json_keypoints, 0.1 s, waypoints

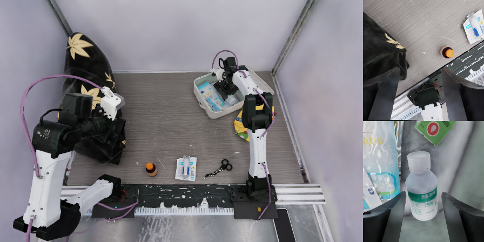R 523 -254 50, 35 4 -94, 57 -80 18, 56. L 153 236 324, 54 -37 -76, -57 -82 -1, 64. Camera -178 -10 947, 51 2 -86, 0 -100 -2
{"right": {"points": [481.4, -258.0, 162.1, 501.5, -223.2, 42.8, 544.6, -284.3, 56.5]}, "left": {"points": [87.8, 279.6, 414.6, 129.2, 201.0, 323.7, 176.8, 270.1, 324.3]}}

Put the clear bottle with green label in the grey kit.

{"right": {"points": [479.9, -257.8, 166.9, 499.9, -222.2, 47.5, 544.0, -285.0, 61.7]}, "left": {"points": [87.7, 279.4, 414.3, 128.1, 200.0, 323.3, 177.0, 269.4, 324.0]}}
